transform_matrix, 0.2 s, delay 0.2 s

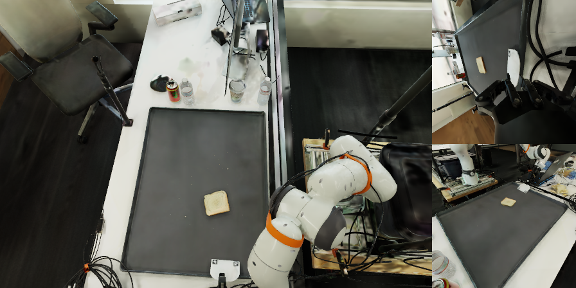R 459 372 58, 2 -72 -69, 0 70 -72, 28. Camera 473 392 1272, 3 -45 -89, -100 -6 -1
matrix: -1.000 -0.004 0.023 0.459 -0.019 0.695 -0.719 0.372 -0.013 -0.719 -0.695 0.058; gripper: 0.028

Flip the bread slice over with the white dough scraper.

matrix: -1.000 -0.018 0.010 0.449 -0.019 0.692 -0.722 0.362 0.006 -0.722 -0.692 0.062; gripper: 0.000
